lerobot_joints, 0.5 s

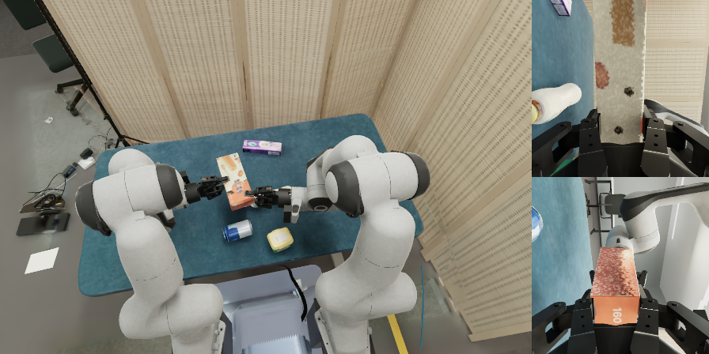R joints -5 16 12 -149 103 97 59, 403 40 186, 15 99 -1, 0 1 100, 39. L joints 5 22 12 -139 -90 85 25, 475 126 184, 25 -97 0, 1 0 100, 39. Camera -168 11 1176, 55 -3 -83, -9 -100 -2
{"right_j1.pos": -4.7, "right_j2.pos": 16.3, "right_j3.pos": 11.5, "right_j4.pos": -148.8, "right_j5.pos": 103.5, "right_j6.pos": 97.3, "right_j7.pos": 59.3, "right_grip.pos": 46, "left_j1.pos": 4.7, "left_j2.pos": 22.3, "left_j3.pos": 12.2, "left_j4.pos": -138.5, "left_j5.pos": -90.1, "left_j6.pos": 85.0, "left_j7.pos": 25.2, "left_grip.pos": 46}

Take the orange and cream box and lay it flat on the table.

{"right_j1.pos": -4.6, "right_j2.pos": 16.3, "right_j3.pos": 11.3, "right_j4.pos": -148.7, "right_j5.pos": 103.1, "right_j6.pos": 96.9, "right_j7.pos": 59.1, "right_grip.pos": 100, "left_j1.pos": 4.6, "left_j2.pos": 22.7, "left_j3.pos": 12.1, "left_j4.pos": -138.3, "left_j5.pos": -90.1, "left_j6.pos": 85.1, "left_j7.pos": 25.6, "left_grip.pos": 0}
